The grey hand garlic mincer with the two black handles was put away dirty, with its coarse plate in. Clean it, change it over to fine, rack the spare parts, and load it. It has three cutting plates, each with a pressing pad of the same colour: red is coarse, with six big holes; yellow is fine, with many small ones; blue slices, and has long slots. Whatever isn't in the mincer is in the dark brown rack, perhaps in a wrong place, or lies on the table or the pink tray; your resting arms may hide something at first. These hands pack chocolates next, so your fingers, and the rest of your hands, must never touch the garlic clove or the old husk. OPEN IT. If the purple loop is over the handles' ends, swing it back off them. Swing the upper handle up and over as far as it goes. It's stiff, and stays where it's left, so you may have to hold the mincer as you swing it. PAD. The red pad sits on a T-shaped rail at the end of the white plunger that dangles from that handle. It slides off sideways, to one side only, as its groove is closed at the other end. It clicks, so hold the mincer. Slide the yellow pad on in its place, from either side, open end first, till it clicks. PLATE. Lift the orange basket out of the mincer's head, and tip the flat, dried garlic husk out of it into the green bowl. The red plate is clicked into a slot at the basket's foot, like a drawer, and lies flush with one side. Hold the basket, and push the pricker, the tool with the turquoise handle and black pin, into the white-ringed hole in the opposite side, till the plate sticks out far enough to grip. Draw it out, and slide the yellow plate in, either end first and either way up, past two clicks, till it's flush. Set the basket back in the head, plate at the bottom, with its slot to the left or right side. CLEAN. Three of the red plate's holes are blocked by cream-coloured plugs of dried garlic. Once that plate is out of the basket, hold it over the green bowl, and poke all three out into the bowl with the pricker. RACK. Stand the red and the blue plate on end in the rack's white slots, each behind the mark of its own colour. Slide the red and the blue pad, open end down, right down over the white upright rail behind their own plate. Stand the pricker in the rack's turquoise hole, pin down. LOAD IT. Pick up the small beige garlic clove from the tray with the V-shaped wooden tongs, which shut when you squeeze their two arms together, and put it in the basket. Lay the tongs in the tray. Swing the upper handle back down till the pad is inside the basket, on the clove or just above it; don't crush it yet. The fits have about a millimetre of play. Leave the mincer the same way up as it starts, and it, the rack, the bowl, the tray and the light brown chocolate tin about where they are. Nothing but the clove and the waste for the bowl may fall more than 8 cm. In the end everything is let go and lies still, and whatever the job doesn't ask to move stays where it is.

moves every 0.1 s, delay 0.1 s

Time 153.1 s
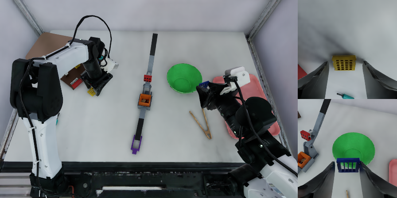C564 R546625324466511594594499534036 L438680347499600501577501436055

L500500500501500500467
L500500500501500500467
L499500501501500500475
L498500502501500501487
L498500502501500501487
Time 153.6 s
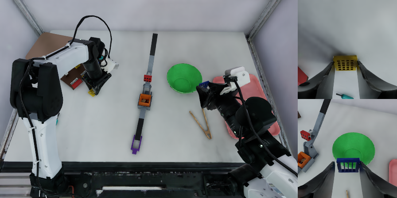C564 R546625324466511594594499534036 L439681346500600500577500436035

L498500502501500501487
L498500502
L498500502
L498500502
L498500502
L498500502
L498500502
L498500502
L498500502
L497487500501499501490
L495475499500498501490
L492468489500490501490
L489460481501483500490
L489461479502480500490
L489462480503479500490
L491470488503484500490
